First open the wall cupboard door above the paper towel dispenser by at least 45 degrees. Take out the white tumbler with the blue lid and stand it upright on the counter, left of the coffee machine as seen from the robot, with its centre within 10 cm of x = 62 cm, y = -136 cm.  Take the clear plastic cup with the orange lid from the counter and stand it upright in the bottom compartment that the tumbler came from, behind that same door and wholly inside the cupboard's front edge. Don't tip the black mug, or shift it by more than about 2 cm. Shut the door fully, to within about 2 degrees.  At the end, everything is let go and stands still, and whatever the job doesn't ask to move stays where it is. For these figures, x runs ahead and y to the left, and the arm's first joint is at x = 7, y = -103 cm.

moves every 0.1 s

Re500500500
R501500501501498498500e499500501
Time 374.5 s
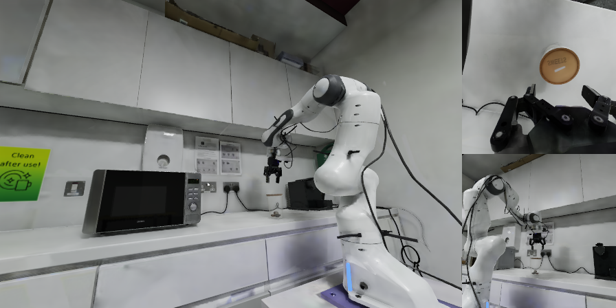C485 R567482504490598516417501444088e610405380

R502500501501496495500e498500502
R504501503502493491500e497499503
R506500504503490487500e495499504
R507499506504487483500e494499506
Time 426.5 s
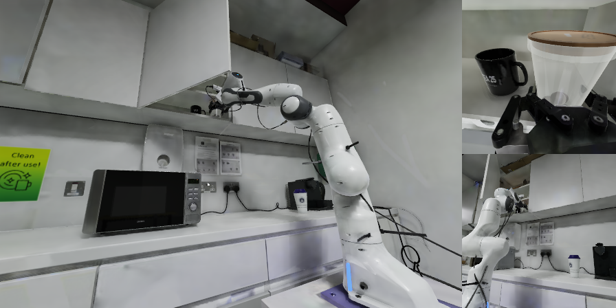C485 R475350516454526585588500547082e579410408

R489494521503501502490
R491496518503501501490
R492497516
R494499514
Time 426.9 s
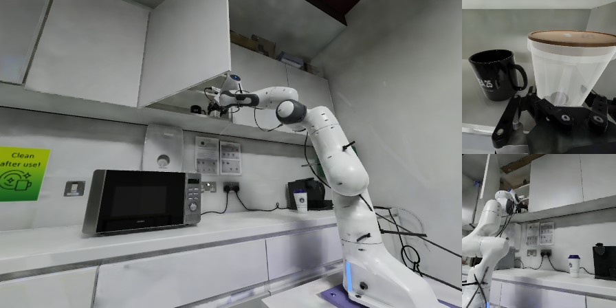C485 R473350520455525586588499547082e575412411

R495500514
R496501513
R496501512
R497501511
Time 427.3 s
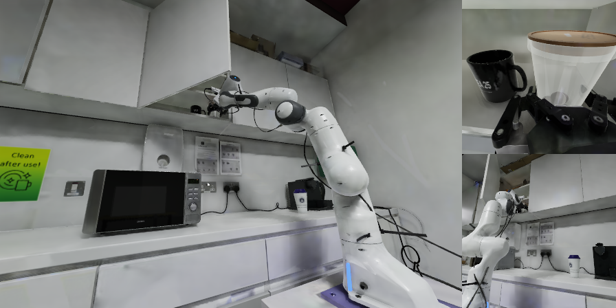C485 R473350520455525586588499547082e575412412

R497501511
R497501511
R497501510
R497501506
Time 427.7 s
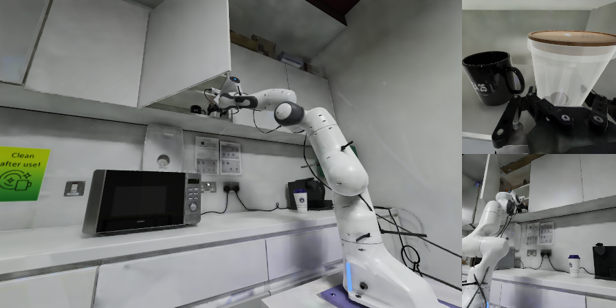C485 R472350522455524586589499547082e574413412

R497501503
R498501500
R498501499
R499501498
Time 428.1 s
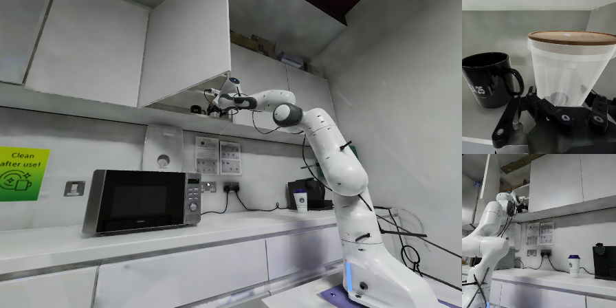C485 R472350524455523586589499546082e573414414

R500501498
R500501498
R500501498
R500501498
R500501498
R500501498
R501501498
R501501498499500500514
R501501498499500500507
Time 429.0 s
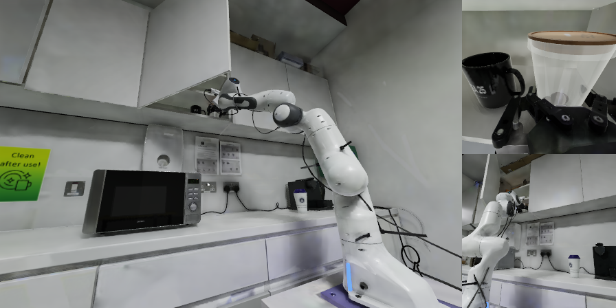C485 R471350523455523586588500547082e573414414

R502501497499500500507
R502500497
R504498497
R505498497
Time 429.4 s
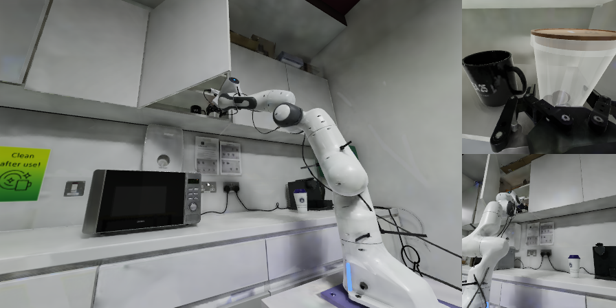C485 R471351523454524586588500547089e573414413

R508498493
R511498488
R513497483
R515496481
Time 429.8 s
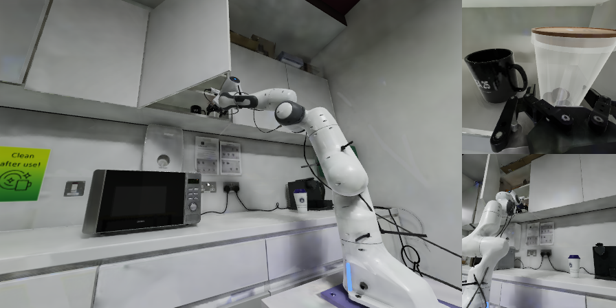C485 R472351521454525585588500548089e575412411

R519496474
R522496469
R524497466
R524498467
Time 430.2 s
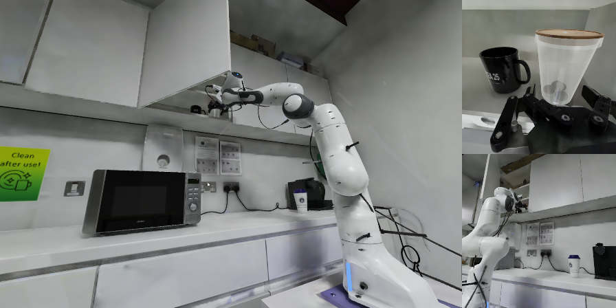C485 R475350514454525585588499548089e581409406

R523500471
R518501480
R515502484
R513501487502501502500
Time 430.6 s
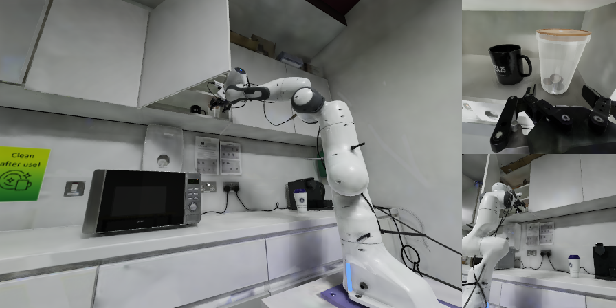C485 R479350507454526585588499548089e588406400

R512500488502501502500
R512499489502501503500
R511498490502502503500
R511497490502502503500
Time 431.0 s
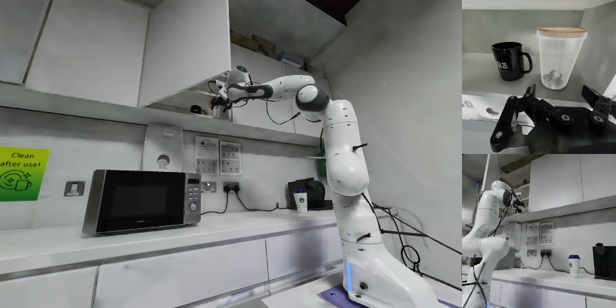C485 R481350504454526585588499548089e591405398

R511497490503502503500
R510497492502502503500
R509498495502502503500
R507498497502501503500
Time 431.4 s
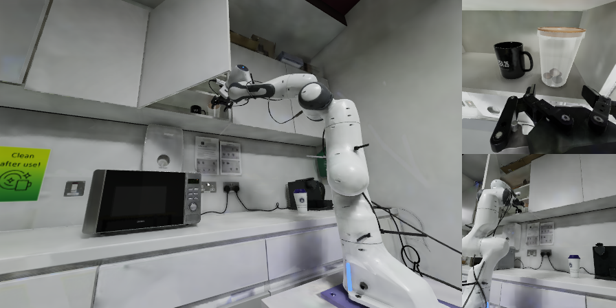C485 R482350501454526585588499548089e593405396

R506498499502502502500
R506497499502502503500
R505497500502502503500
R504497499502501502500
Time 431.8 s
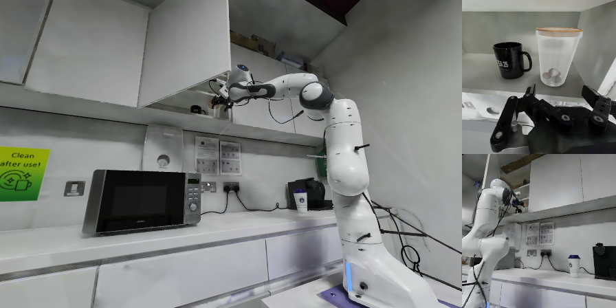C485 R483350501455525586588499547089e594405396

R503498500
R503498501
R502499501
hold
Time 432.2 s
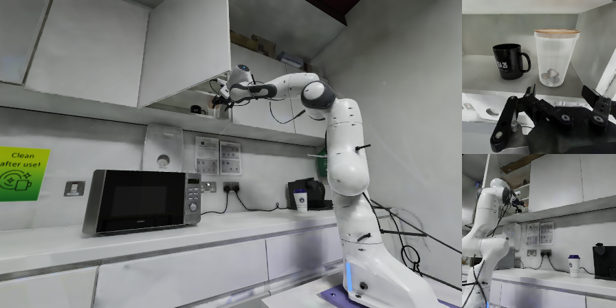C485 R484350501455524586588500547089e595404395

hold
hold
hold
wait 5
R503505493504502502460
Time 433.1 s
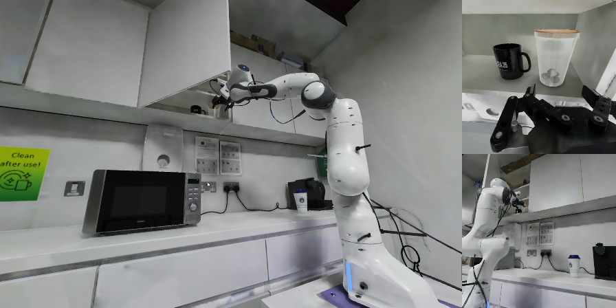C485 R484350501455523586588500547087e596404394

R507511486509503505460
R512521474513505507460
R517530465515505508460
R520531465513505507460
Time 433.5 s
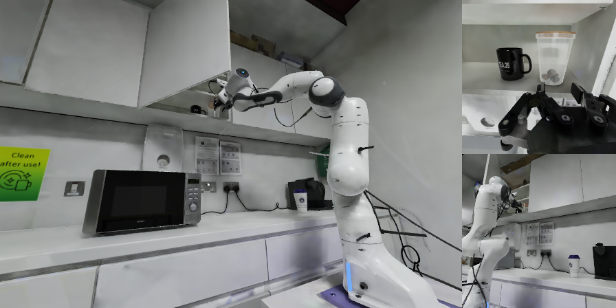C485 R484352497458509590591500542055e601404391

R524533463514505507460
R527533463515506507460
R524529468514506506466
R524530466514506506476
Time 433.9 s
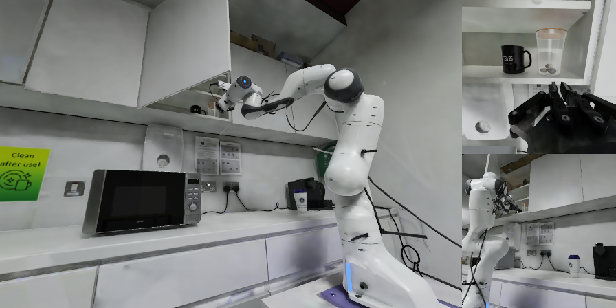C485 R488360486463490592593500537010e610405378

R524529465516507506486
R524526469515507506500
R522525466515508506500
R520523462516509506500
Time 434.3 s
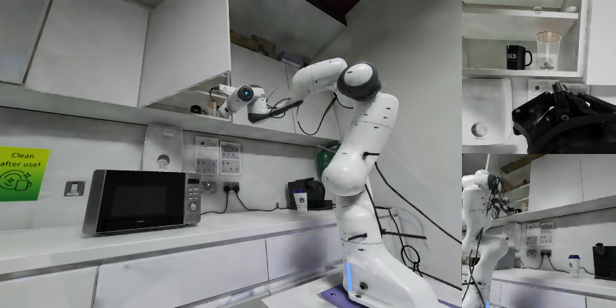C485 R491367477466476591594499534000e614407369

R518521460517509507500
R512518457516508506500
R508515456515507505500
R504513456514506505500
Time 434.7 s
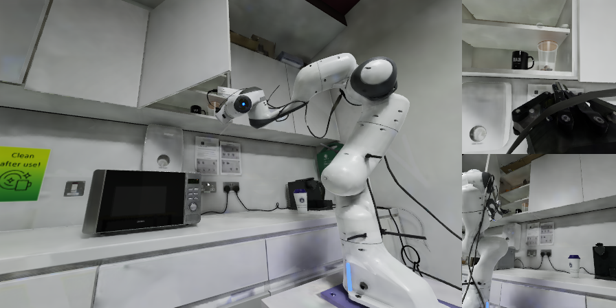C485 R492374462473459587596499529000e617410361

R504508467511505504500
R499505468510505503500
R495502468508504503500
R489501463508504503500
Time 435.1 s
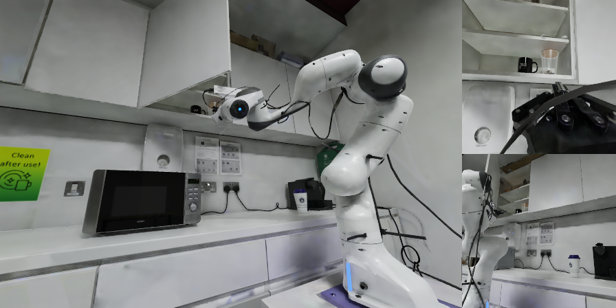C485 R489377451476451584596499527000e617412357

R491500471506504503500
R488501471505504503500
R486503472504504503500
R482504469504504503500
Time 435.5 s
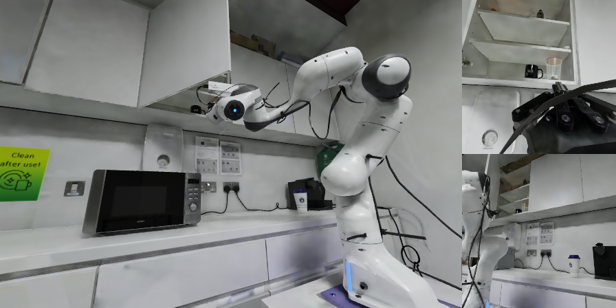C485 R485377439477445580596498527000e615412356

R484503476502503503500
R482501476501503503500
R481499474501504503500
R478498470501504503500
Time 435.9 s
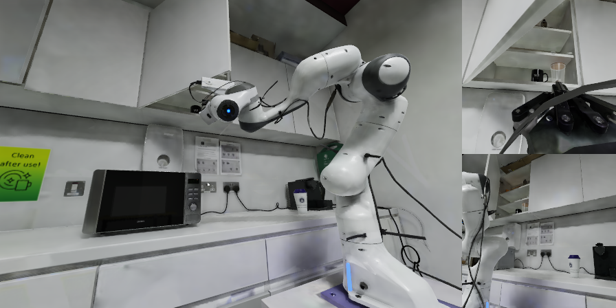C485 R480378428477441577596499528000e612412355

R481499477500505502500
R480499477500505501500
R480498476500506500500
R477498471500506500500
